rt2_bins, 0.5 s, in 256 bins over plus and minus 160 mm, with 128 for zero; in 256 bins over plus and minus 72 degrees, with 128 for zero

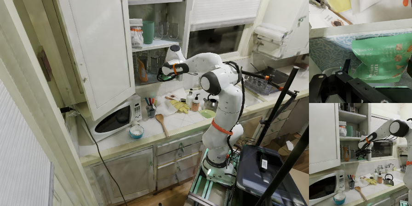R 571 -408 379, 35 -37 -86, 72 69 0, 88. Camera -9 792 1095, 40 -69 -60, -87 -50 0

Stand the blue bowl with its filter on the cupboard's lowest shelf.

0 128 128 128 128 128 128 0
